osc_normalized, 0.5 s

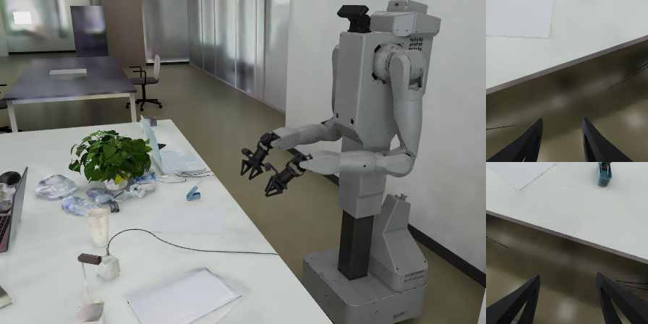R 551 -195 86, 67 20 -72, 29 -96 0, 61. L 536 20 81, 64 -30 -71, -42 -91 1, 41. Base. Camera 1311 1643 884, -35 -87 -34, -93 37 0

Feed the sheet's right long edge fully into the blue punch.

[0.000, 0.000, 0.000, 0.000, 0.000, 0.000, -0.37, 0.000, 0.000, 0.000, 0.000, 0.000, 0.000, 0.06, 0.147, -0.032, 0.001]
